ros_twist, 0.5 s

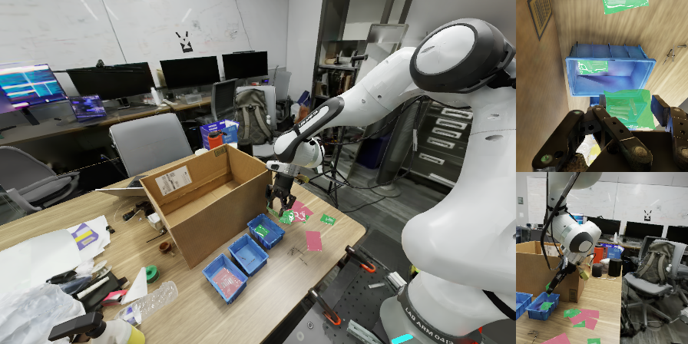R 503 30 135, -13 49 -86, -99 -14 7, 55. Camera 99 395 738, 65 -47 -59, -62 -79 -5

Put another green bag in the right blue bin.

twist: {linear: {x: 0.019, y: 0.077, z: -0.053}, angular: {x: -0.97, y: -0.16, z: -0.07}}
gripper: {position: 0.016}
